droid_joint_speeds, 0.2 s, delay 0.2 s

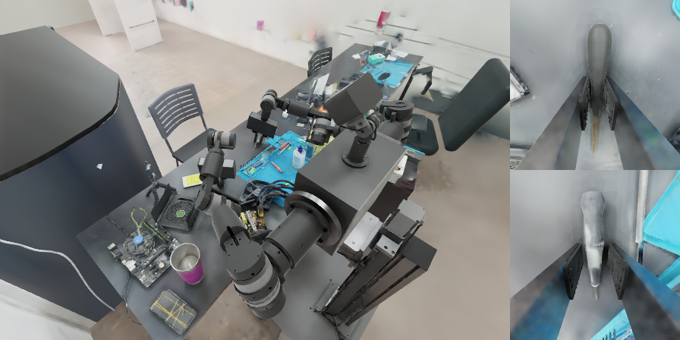R joints 165 -101 52 30 34 -89 -85, 583 -252 13, 19 8 -98, -90 -39 -20, 26. L joints -147 -110 147 -45 -37 89 -1, 503 95 10, 7 -8 -99, -79 -61 0, 15. Camera -127 517 905, 47 -49 -73, -72 -69 0

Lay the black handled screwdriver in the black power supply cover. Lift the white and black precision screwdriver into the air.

[-0.01, 0.01, 0.00, 0.05, -0.01, -0.03, 0.01, 1.00, 0.01, 0.02, 0.01, -0.04, 0.01, -0.01, 0.01, 1.00]
